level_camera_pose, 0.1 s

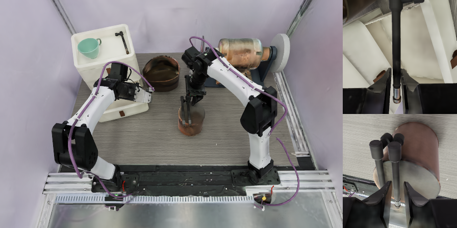R 55 745 480, -23 97 6, 97 23 3, 19. L -232 756 550, 17 85 49, -20 52 -83, 11. Camera 909, -3 87 49, 100 4 0
R514686370477597506597523503019 L442689388517585549480552417011

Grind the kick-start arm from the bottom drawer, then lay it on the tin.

R514675368465593505594535498020 L449683394510575565475565429000
